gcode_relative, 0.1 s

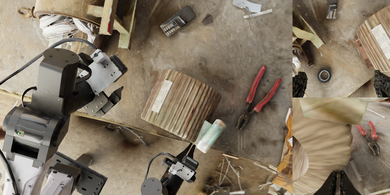R 254 -66 85, 96 -10 -27, -7 -99 12, 8. L 311 218 295, 55 -22 -80, -37 -93 0, 79. Camera 285 122 967, 4 0 -100, 47 -88 2

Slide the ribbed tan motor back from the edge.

T1 G91 G1 X-1.6 Y-1.5 Z-7.1 A-0.9 B0.8 C0.7 S8.2
T2 G91 G1 X0.0 Y0.0 Z0.0 A0.0 B0.0 C0.0 S79.2
